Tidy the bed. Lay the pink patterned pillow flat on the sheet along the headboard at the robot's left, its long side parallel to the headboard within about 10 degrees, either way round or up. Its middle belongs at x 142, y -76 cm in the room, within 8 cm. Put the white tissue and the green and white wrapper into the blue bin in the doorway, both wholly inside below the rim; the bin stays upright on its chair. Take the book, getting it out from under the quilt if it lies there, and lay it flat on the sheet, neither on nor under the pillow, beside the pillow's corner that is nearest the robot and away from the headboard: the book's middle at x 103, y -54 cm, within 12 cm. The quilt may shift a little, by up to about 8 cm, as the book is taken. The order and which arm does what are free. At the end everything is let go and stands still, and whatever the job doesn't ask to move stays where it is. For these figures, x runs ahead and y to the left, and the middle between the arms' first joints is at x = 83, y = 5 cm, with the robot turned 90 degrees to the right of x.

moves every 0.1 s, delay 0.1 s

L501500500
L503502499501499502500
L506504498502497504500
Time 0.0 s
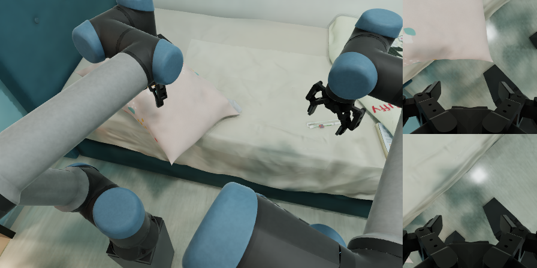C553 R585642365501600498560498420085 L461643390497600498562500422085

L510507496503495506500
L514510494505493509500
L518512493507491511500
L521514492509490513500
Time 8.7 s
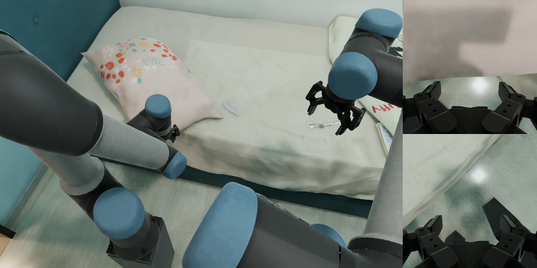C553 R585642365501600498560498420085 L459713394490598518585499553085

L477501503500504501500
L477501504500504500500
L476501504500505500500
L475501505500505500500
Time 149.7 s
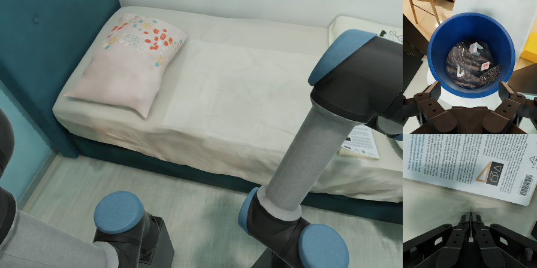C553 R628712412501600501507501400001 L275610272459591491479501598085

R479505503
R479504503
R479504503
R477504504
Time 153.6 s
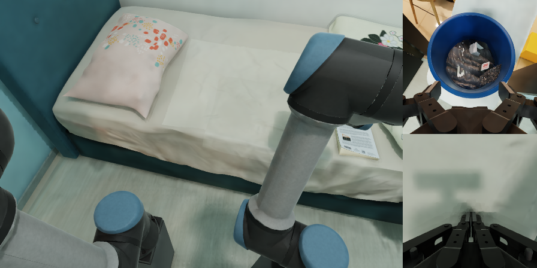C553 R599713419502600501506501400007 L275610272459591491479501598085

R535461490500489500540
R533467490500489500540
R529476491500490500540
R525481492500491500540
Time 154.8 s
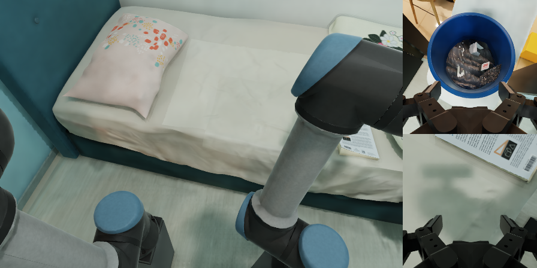C553 R616698414501600501527501404085 L275610272459591491479501598085

R521488493500492500500
R521488493500492500500
R521488493500492500500
R516490495500493500500
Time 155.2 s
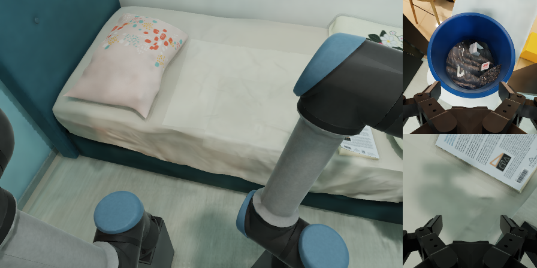C553 R621695412501600501533500406085 L275610272459591491479501598085

R516490495500493500500
R517490495500493500500
R519489494500493500500
R520488494500492500500
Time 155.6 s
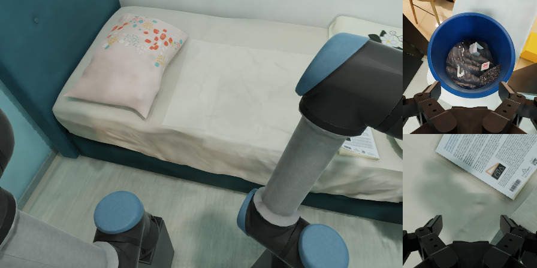C553 R625693411501600501539500408085 L275610272459591491479501598085

R521488494500492500500
R521488494500492500500
R521488493500492500500
R516490495500494500500
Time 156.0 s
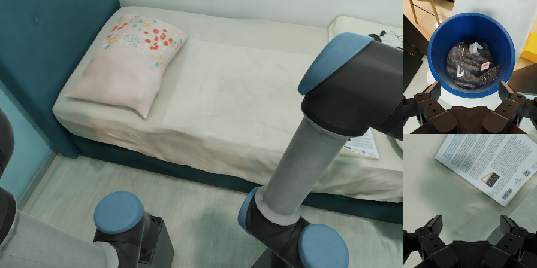C553 R630690409500600501545500411085 L275610272459591491479501598085

R516490495500493500500
R516490495500493500500
R517490495500493500500
R518490494500493500500
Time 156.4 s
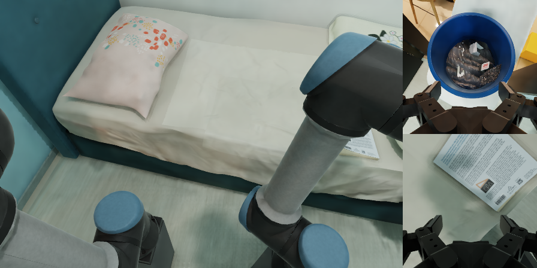C553 R634688408500600500550500413085 L275610272459591491479501598085

R517490495500493500500
R516490495500494500500
R515491495500494500500
R513492496500495500500
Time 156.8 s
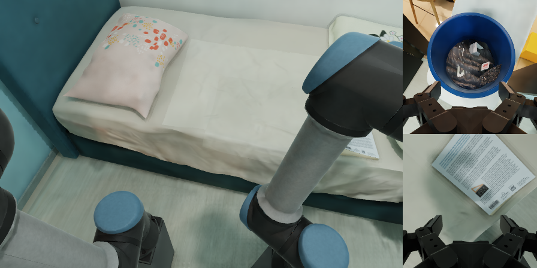C553 R638686406500600500555500416085 L275610272459591491479501598085

R512493496500495500500
R511493497500496500500
R509494498500497500500
R508495498500497500500
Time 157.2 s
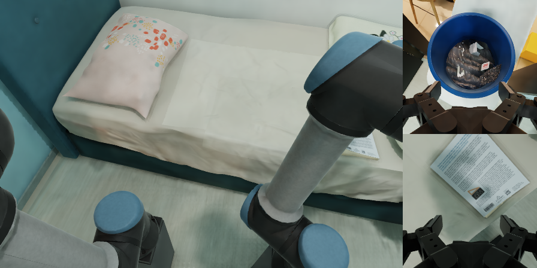C553 R641684405500600500558500418085 L275610272459591491479501598085

R508495498
R507496498500497500500
R507496498
R506496499
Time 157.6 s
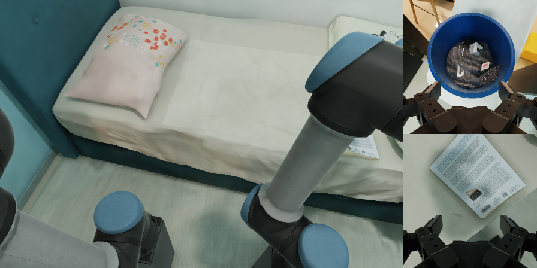C553 R642683405500600500560500420085 L275610272459591491479501598085

R506496499500498500500
R505496499
R505497499500498500500
R504497499
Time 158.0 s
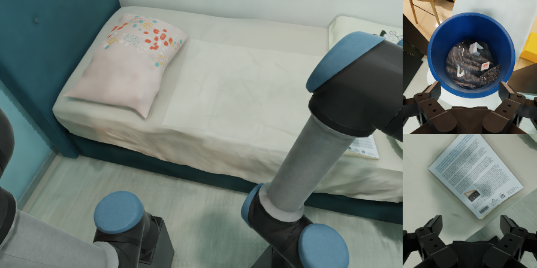C553 R644682404500600500561500421085 L275610272459591491479501598085

R504497499
R504497499500498500500
R504497499
R504497499
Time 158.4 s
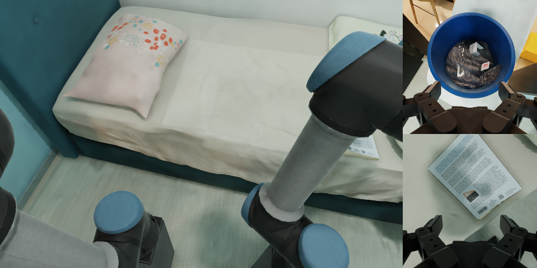C553 R645682404499600500562500422085 L275610272459591491479501598085

R504498499500498500500
R504498499
R504498500
R504497500
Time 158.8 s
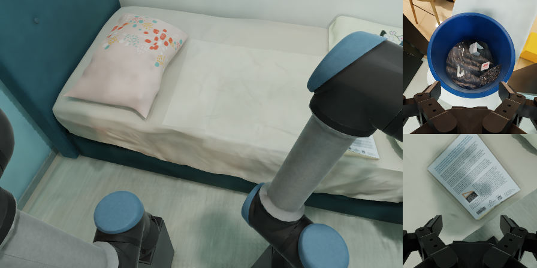C553 R645681404499600500563500422085 L275610272459591491479501598085

R503498500500499500500
R503498500
R502499500
hold
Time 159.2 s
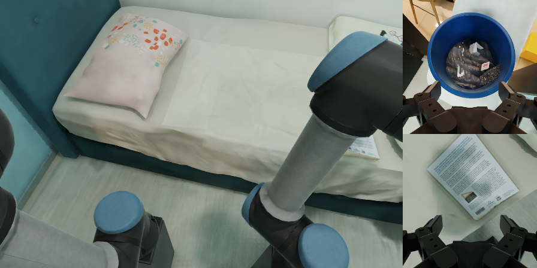C553 R646681403499600500564500423085 L275610272459591491479501598085

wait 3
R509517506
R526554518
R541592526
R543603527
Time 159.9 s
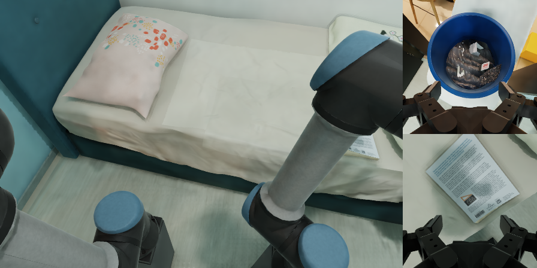C553 R649685405499600500564500423085 L275610272459591491479501598085

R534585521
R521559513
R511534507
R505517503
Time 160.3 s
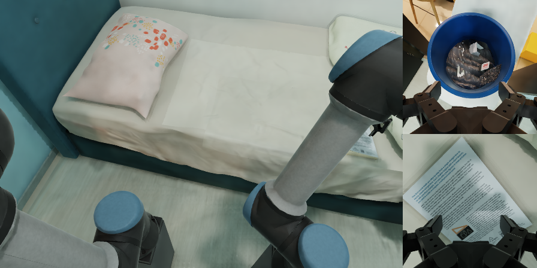C553 R657705411499600500564500423085 L275610272459591491479501598085

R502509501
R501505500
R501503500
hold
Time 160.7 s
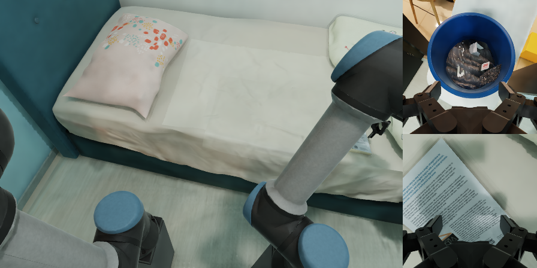C553 R658708411499600500564500423085 L275610272459591491479501598085

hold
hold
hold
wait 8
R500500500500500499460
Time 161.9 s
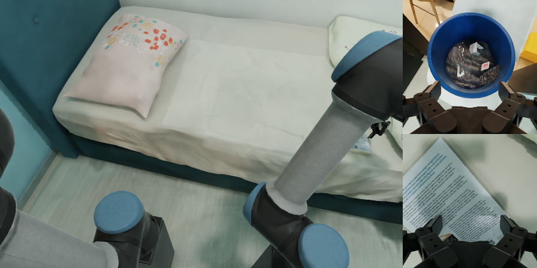C553 R658709411499600500564500423085 L275610272459591491479501598085

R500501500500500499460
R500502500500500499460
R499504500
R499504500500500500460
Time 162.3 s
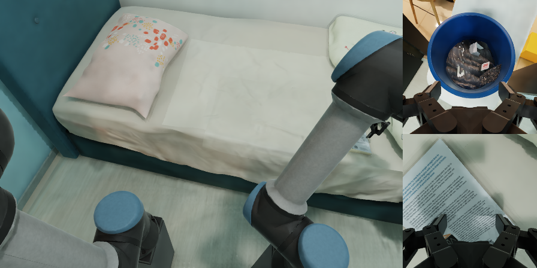C553 R658708411500600500564500423064 L275610272459591491479501598085

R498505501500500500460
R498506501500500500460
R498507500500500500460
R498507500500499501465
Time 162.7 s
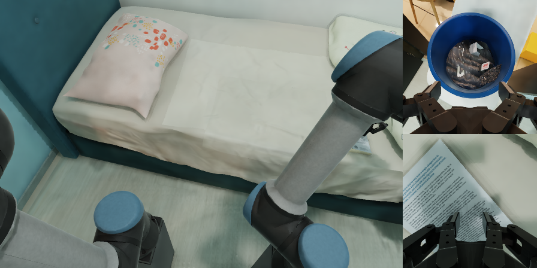C553 R659709411501600500564500423028 L275610272459591491479501598085

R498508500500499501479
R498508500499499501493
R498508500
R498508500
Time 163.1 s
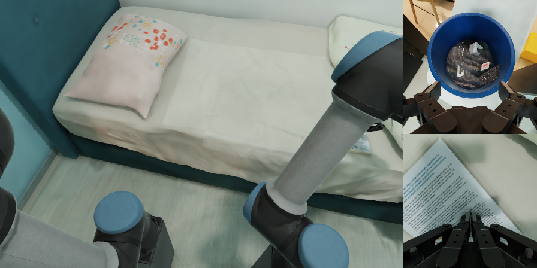C553 R659710411500600500564500423001 L275610272459591491479501598085

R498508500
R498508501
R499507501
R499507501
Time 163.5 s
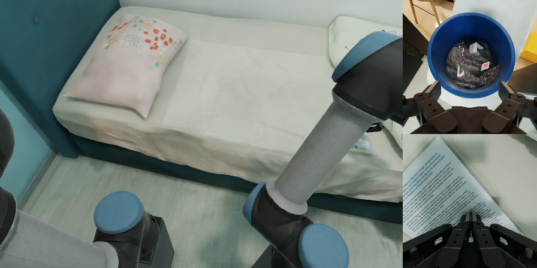C553 R658711411500600500564500423001 L275610272459591491479501598085

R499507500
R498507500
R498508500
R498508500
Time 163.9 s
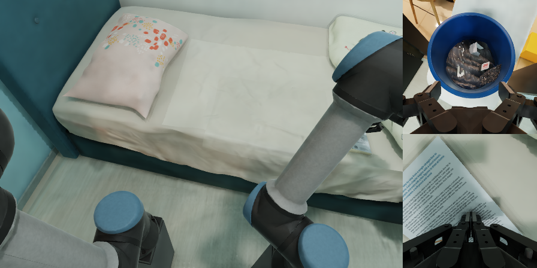C553 R659711411500600500564500423001 L275610272459591491479501598085

R498508500
R500500500
hold
R500499500
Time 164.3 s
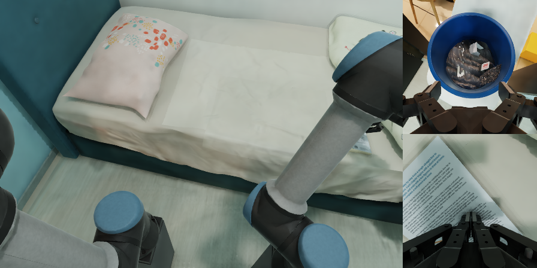C553 R659712411500600500564500423001 L275610272459591491479501598085

hold
hold
hold
hold
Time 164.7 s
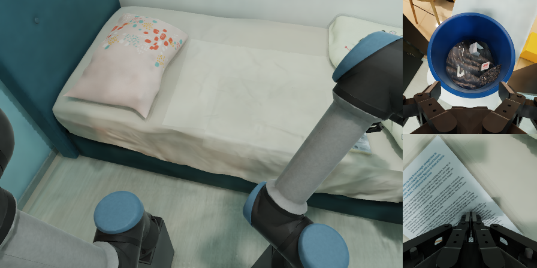C553 R659711411500600500564500423001 L275610272459591491479501598085

hold
R500501500
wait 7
R500506500
R499507500
R493507501
R487506502
R481506502
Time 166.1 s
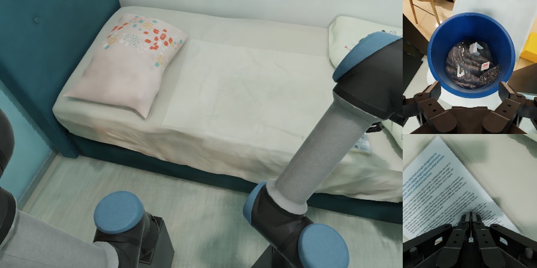C553 R659712412501600500564500424001 L275609272459591491479501598085

R475505503
R471505504
R469505504
R468504504
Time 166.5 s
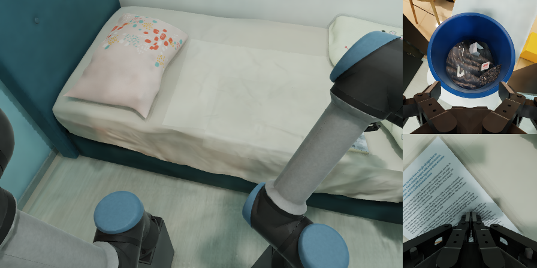C553 R656712413502600501564499423001 L275609272459591491479501598085

R472504502
R472504502
R472504502
R470504503
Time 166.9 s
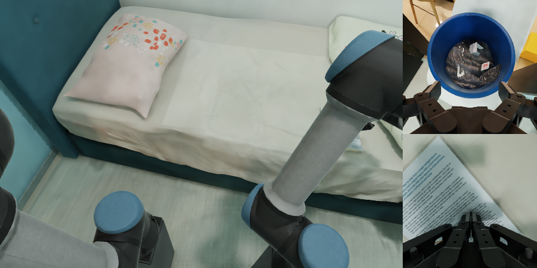C553 R650712414501600500564499423001 L275609272459591491479501598085

R469504503
R468504504
R468504504
R468504504
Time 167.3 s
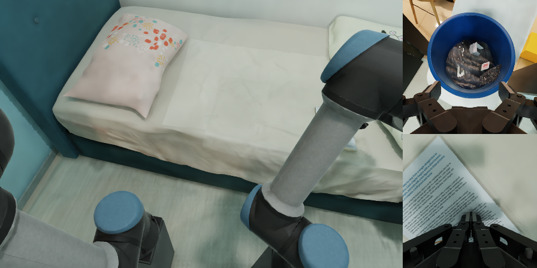C553 R645711415501600500564499423001 L275609272459591491479501598085

R469503503
R469504503
R469503503
R469503503
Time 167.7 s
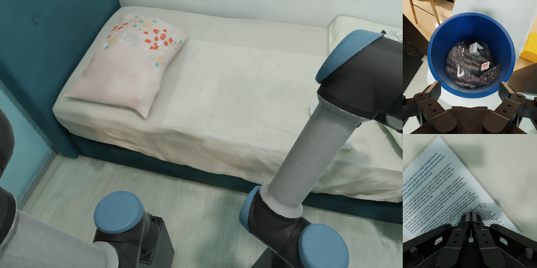C553 R639711416501600500564500423001 L275609272459591491479501598085

R469503503
R469503503
R469503503
R469503503
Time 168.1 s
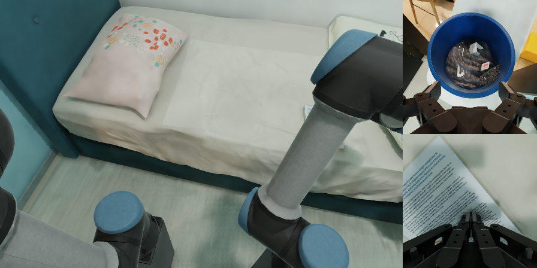C553 R633711417501600500564500423001 L275609272459591491479501598085

R470503503
R470503503
R470503503
R470503503
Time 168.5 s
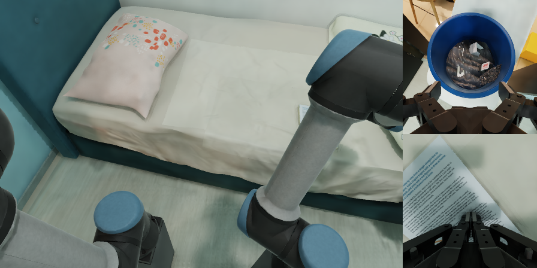C553 R628711419501600500564500423001 L275609272459591491479501598085

R469503503
R469503503
R469503503
R469503503
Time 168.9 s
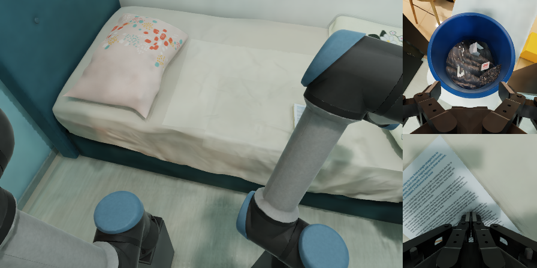C553 R622711420501600500564500423001 L275609272459591491479501598085

R470503502
R470503502
R470503502
R470503502
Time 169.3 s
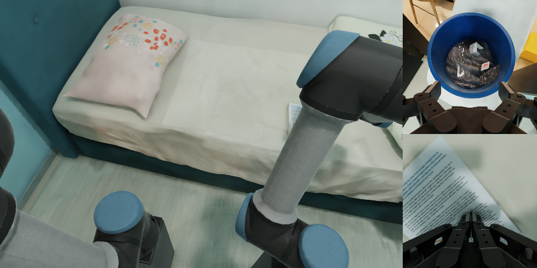C553 R616711421501600500564500423001 L275609272459591491479501598085

R470502503
R470502503
R470502503
R470502503
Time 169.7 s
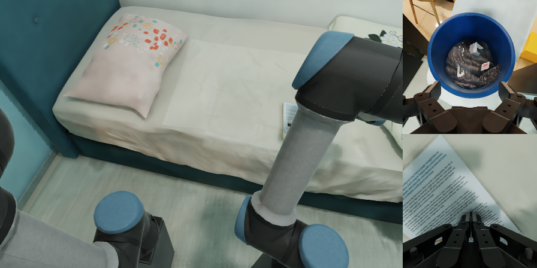C553 R610711422501600500564500423001 L275609272459591491479501598085

R471502502
R471503502
R471503502
R470503502
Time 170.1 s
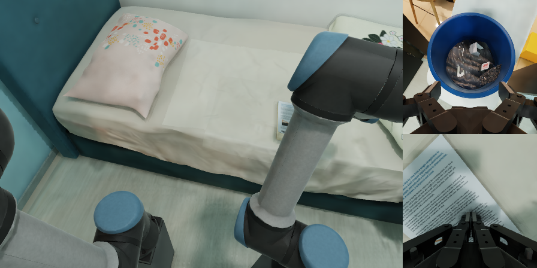C553 R604711424501600500564500423001 L275609272459591491479501598085

R470502502
R470502502
R470502502
R470503502
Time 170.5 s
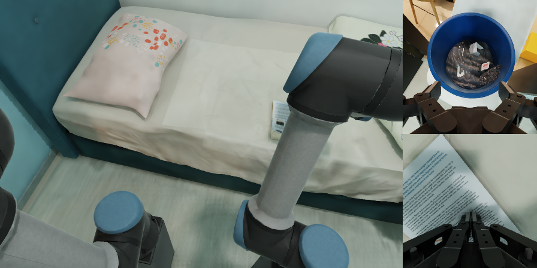C553 R599711425501600500564500423001 L275609272459591491479501598085

R471503502
R471502502
R471502502
R471502502
